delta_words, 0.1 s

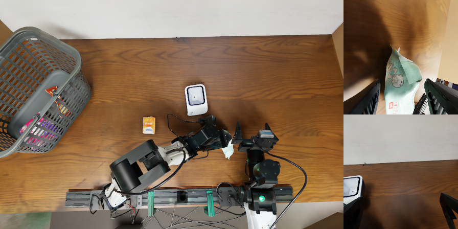R 285 760 210, 4 9 99, 100 -2 -4, 97. L 212 893 189, 77 59 23, 60 -80 4, 56. Camera 944, 0 95 32, 100 0 0

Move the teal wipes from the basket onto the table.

R right 0 tipaway 0 L left 1 up 2 near 2 tipaway 0 open 2
